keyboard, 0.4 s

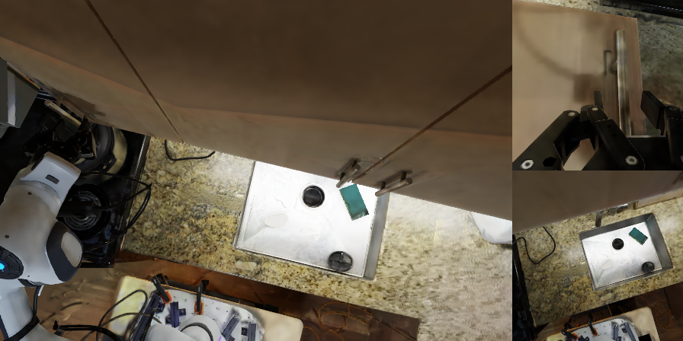R -380 882 255, 3 59 81, -100 1 2, 41. Camera 1761, 0 98 18, 100 0 0

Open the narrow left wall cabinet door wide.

> f1 w1 x40
